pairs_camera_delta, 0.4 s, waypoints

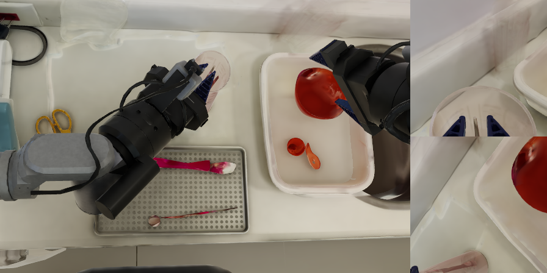R 200 -92 676, -23 -33 92, 56 73 40, 91. L 5 -116 735, 60 -62 51, 71 70 1, 17. Camera 837, 13 -27 -95

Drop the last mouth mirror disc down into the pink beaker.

R: rotation rx=+0.0 ry=+0.0 rz=+0.1 grip=+1 | L: position x=-3 y=+3 z=-6 grip=+1
